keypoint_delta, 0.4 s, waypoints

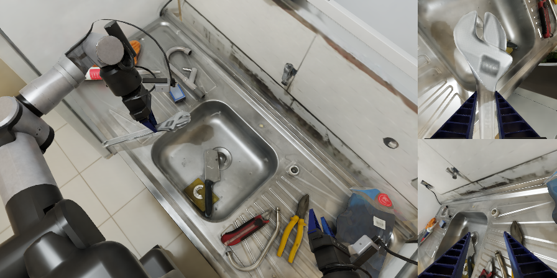R 292 775 78, 4 40 91, 72 63 -31, 54. L -165 801 350, 40 83 -38, 13 -46 -88, 30. Camera 925, 0 93 36, 100 0 0

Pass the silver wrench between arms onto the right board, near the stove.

R489505511455473490423495511 L562510468551448499556432437
